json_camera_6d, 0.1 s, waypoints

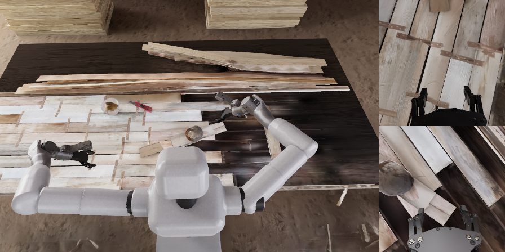R 184 -61 1288, -46 15 88, 53 -75 41, 71. L -530 183 1185, 47 29 83, 33 82 -47, 71. Camera 1224, 0 -50 -87
{"right": {"position": [0.184, -0.061, 1.288], "rotation": [-0.717, -0.647, -0.260, 0.528, -0.747, 0.405], "gripper": 0.071}, "left": {"position": [-0.530, 0.183, 1.185], "rotation": [0.818, -0.495, -0.293, 0.329, 0.820, -0.468], "gripper": 0.071}}

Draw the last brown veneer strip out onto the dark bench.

{"right": {"position": [0.046, -0.035, 1.287], "rotation": [-0.811, -0.418, -0.408, 0.204, -0.857, 0.473], "gripper": 0.072}, "left": {"position": [-0.530, 0.183, 1.185], "rotation": [0.814, -0.499, -0.297, 0.330, 0.819, -0.470], "gripper": 0.072}}
